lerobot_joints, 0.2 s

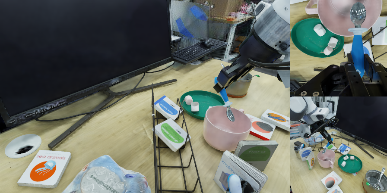R joints -9 -8 10 -154 -30 172 39, 512 25 182, 45 -9 -89, 17 99 -2, 23. Camera 351 502 432, 57 -62 -54, -72 -69 3
{"j1.pos": -8.8, "j2.pos": -8.1, "j3.pos": 9.5, "j4.pos": -153.7, "j5.pos": -30.2, "j6.pos": 172.3, "j7.pos": 38.9, "grip.pos": 26}

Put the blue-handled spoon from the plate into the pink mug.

{"j1.pos": -20.4, "j2.pos": -0.9, "j3.pos": 16.1, "j4.pos": -151.5, "j5.pos": -62.2, "j6.pos": 178.8, "j7.pos": 65.9, "grip.pos": 0}
